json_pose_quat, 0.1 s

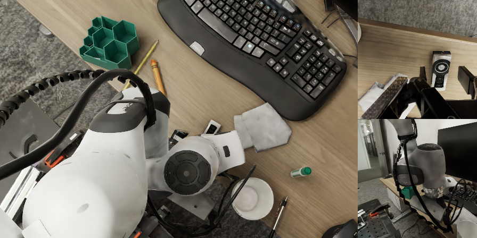R 535 -72 49, 25 7 -97, -26 97 1, 49. Camera 408 -121 1052, 13 13 -98, 71 -70 0
{"arm": {"position": [0.535, -0.072, 0.049], "rotation": [0.130, -0.128, 0.983, 0.020], "gripper": 0.049}}

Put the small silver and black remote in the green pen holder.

{"arm": {"position": [0.536, -0.070, 0.043], "rotation": [0.133, -0.125, 0.983, 0.018], "gripper": 0.050}}
